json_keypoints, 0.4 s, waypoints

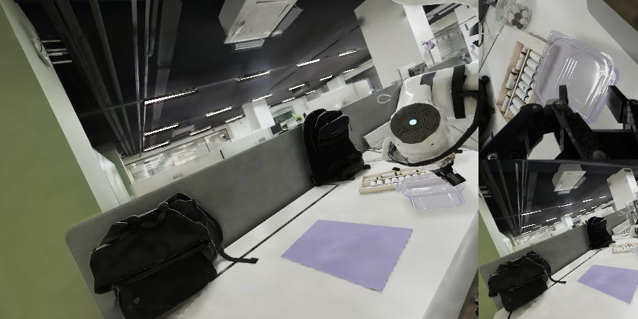R 289 -121 146, 22 -78 -59, -57 39 -73, 41. Camera 53 587 430, 88 -47 -6, -45 -80 -39
{"arm": {"points": [262.6, -27.7, 216.8, 306.7, -132.9, 168.5, 271.9, -109.4, 124.2]}}

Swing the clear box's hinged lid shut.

{"arm": {"points": [264.1, -28.4, 215.1, 307.4, -133.7, 166.4, 272.5, -109.8, 122.2]}}
